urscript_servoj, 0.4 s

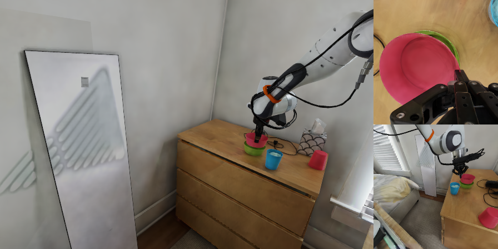R joints -11 32 -13 -108 -5 150 -49, 619 -287 100, 10 -21 -97, -49 84 -23, 1. Camera 164 589 516, 71 -60 -36, -62 -78 7
servoj([-0.1977, 0.5521, -0.2190, -1.8829, -0.0803, 2.6194, -0.8497])
rq_move(251)

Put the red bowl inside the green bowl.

servoj([-0.1986, 0.5666, -0.2189, -1.8695, -0.0801, 2.6199, -0.8484])
rq_move(255)
